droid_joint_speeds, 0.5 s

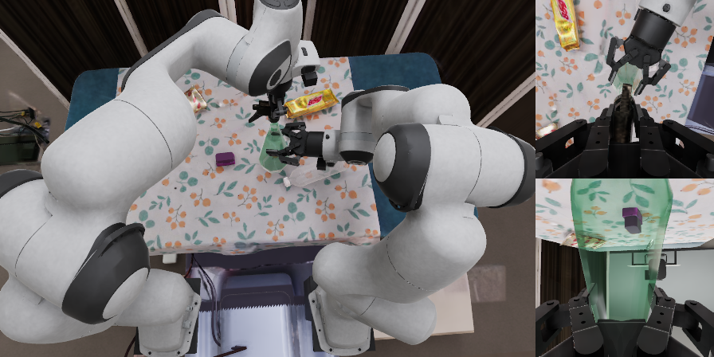R joints -34 16 31 -147 89 114 -24, 438 -63 160, 21 94 -26, -98 22 1, 56. L joints -3 -3 -32 -116 -2 113 -1, 439 -65 345, 0 1 -100, -98 -21 0, 20. Camera -31 -43 1077, 36 0 -93, -2 -100 -1

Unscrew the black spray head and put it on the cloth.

[0.00, 0.00, 0.00, 0.00, 0.00, 0.00, 0.00, 0.81, 0.09, 0.13, 0.08, 0.10, 0.07, 0.02, 0.17, 1.00]
